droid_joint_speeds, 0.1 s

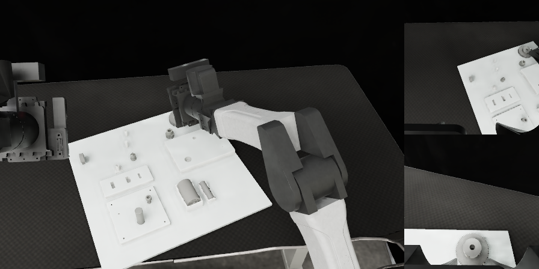R joints 23 136 104 4 0 0, 593 -1 54, 81 34 -48, 38 -92 0, 45. L joints 1 73 71 -41 1 1, 341 255 213, 74 0 -68, -1 -100 0, 74. Camera -114 1 711, 69 -4 -72, -6 -100 0

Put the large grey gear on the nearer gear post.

[-0.01, 0.31, 0.46, -0.17, -0.01, -0.01, 0.39, 0.00, 0.00, 0.00, 0.00, 0.00, 0.00, 0.00]
